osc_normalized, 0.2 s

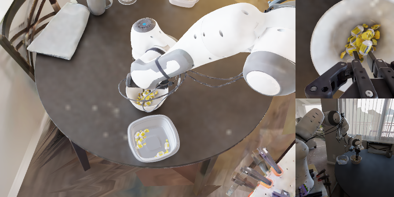R 659 108 63, -2 -1 -100, 75 66 -2, 20. Camera 163 580 1082, 38 -37 -85, -69 -72 0

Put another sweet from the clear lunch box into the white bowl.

[-0.001, 0.003, -0.038, -0.002, 0.004, -0.005, 0.99]
